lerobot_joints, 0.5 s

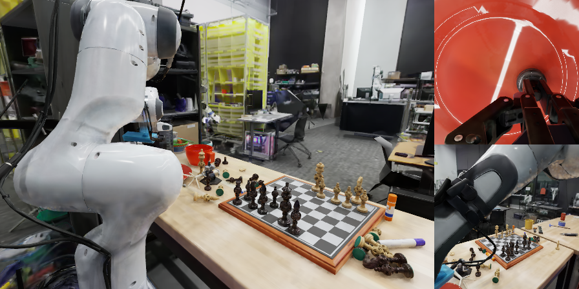R joints 45 22 13 -111 -6 133 33, 334 517 37, -2 -1 -100, -47 88 0, 14. Camera -99 -388 398, 64 72 -25, 75 -66 0
{"j1.pos": 45.1, "j2.pos": 21.7, "j3.pos": 12.7, "j4.pos": -111.1, "j5.pos": -6.4, "j6.pos": 132.7, "j7.pos": 32.7, "grip.pos": 16}

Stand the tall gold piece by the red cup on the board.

{"j1.pos": 44.6, "j2.pos": 19.4, "j3.pos": 13.0, "j4.pos": -112.7, "j5.pos": -6.3, "j6.pos": 133.2, "j7.pos": 33.4, "grip.pos": 36}
